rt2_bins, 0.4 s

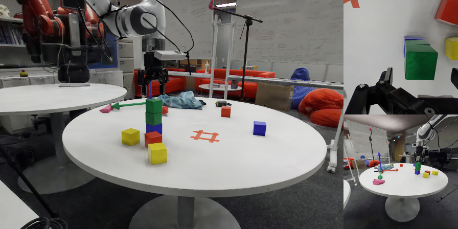R 661 -34 168, 0 0 -100, -99 11 0, 89. Camera 26 -580 333, 78 56 -28, 59 -81 1

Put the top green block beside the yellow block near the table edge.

0 127 128 99 127 127 123 11
